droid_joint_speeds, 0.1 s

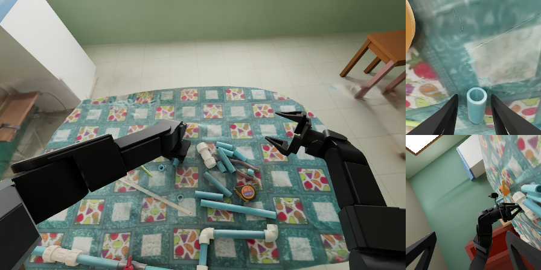R joints -6 16 -5 -76 -113 -24 68, 532 -193 165, 47 88 -7, -49 19 -85, 88. L joints 36 -21 -74 68 60 31 -73, 488 139 14, -18 4 -98, -26 -97 1, 41. Torso joints 0. Base. Camera 219 21 654, 50 2 -86, 0 -100 -3

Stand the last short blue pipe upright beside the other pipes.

[0.00, 0.00, 0.00, 0.00, 0.00, 0.00, 0.00, 0.12, 0.00, 0.00, 0.00, 0.00, -0.01, 0.00, 0.00, 0.60, 0.000, 0.000, 0.000, 0.00]
